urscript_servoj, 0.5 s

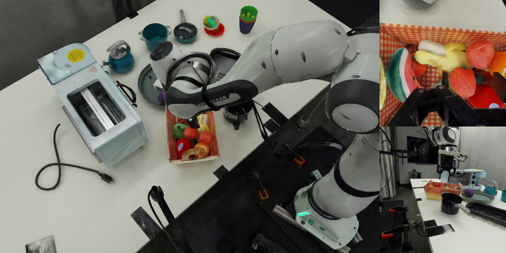R joints -3 12 23 -121 -10 116 -34, 476 142 148, -23 -16 -96, -84 53 11, 60. Camera 113 469 1059, 35 -29 -89, -65 -76 -1
servoj([-0.0579, 0.2079, 0.3945, -2.1052, -0.1676, 2.0314, -0.5886])
rq_move(81)

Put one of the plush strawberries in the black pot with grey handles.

servoj([-0.0296, 0.2659, 0.4041, -2.0634, -0.1689, 2.0582, -0.5453])
rq_move(80)
